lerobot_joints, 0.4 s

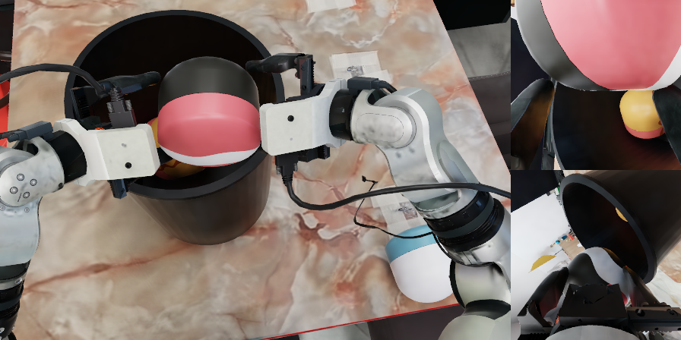R joints -46 -56 11 -12 5 20 60, 361 -99 583, 61 64 -47, -66 9 -74, 73. L joints -58 37 -20 -4 10 18 -66, 377 14 576, 49 -73 -48, -66 5 -75, 73. Camera 64 -22 1044, 42 -11 -90, -24 -97 0
{"right_j1.pos": -46.4, "right_j2.pos": -55.7, "right_j3.pos": 11.3, "right_j4.pos": -12.4, "right_j5.pos": 5.1, "right_j6.pos": 20.1, "right_j7.pos": 59.8, "right_grip.pos": 100, "left_j1.pos": -58.4, "left_j2.pos": 37.1, "left_j3.pos": -19.9, "left_j4.pos": -4.4, "left_j5.pos": 9.5, "left_j6.pos": 17.7, "left_j7.pos": -66.1, "left_grip.pos": 100}

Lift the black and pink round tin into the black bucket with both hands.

{"right_j1.pos": -57.3, "right_j2.pos": -46.3, "right_j3.pos": 19.9, "right_j4.pos": 9.2, "right_j5.pos": -0.6, "right_j6.pos": 6.4, "right_j7.pos": 59.4, "right_grip.pos": 100, "left_j1.pos": -62.6, "left_j2.pos": 34.5, "left_j3.pos": -19.8, "left_j4.pos": 16.3, "left_j5.pos": 8.8, "left_j6.pos": 0.9, "left_j7.pos": -63.3, "left_grip.pos": 100}
